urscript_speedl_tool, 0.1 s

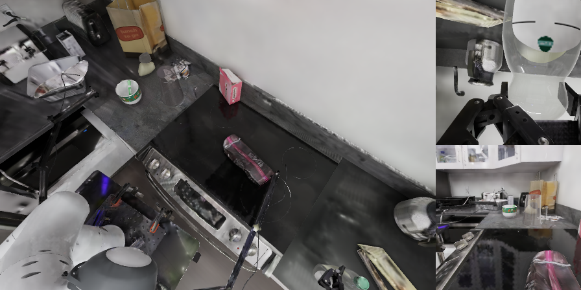R 403 718 -86, 70 46 55, -65 10 75, 64. Camera 914, 0 89 45, 100 0 0

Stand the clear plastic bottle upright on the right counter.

speedl(in_tool([-0.004, 0.001, -0.003, 0.00, 0.02, -0.03]), a=5)
rq_move(184)
